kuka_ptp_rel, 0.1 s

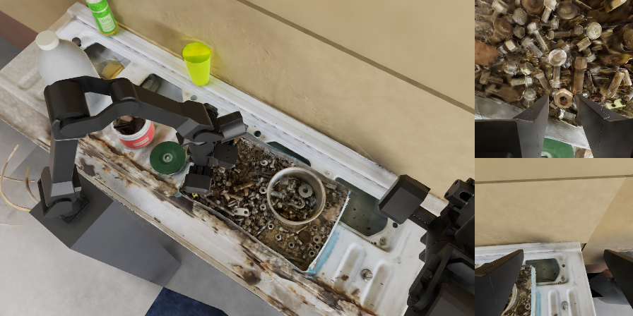R joints -1 70 74 -43 -1 0, 356 -311 389, 79 1 -62, 0 -100 -1, 86. L joints -31 117 62 -35 0 30, 280 140 37, -1 0 -100, -88 -48 1, 29. Camera 42 -146 914, 33 24 -91, 60 -80 0

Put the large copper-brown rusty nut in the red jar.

L: PTP_REL {A1 -0.03, A2 0.24, A3 -0.11, A4 0.39, A5 0.01, A6 -0.03}
L: GRIP(26.7)
